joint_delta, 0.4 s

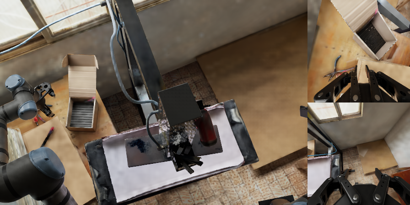R joints -73 -54 -112 -78 81 15, 376 -540 563, 47 -3 -88, -1 -100 2, 88. L joints -73 -133 -80 -69 84 74, 679 518 127, -17 -16 -97, -81 -54 23, 30. Camera 145 83 1587, 32 -6 -95, -18 -98 0

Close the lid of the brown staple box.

L505327782347330838499
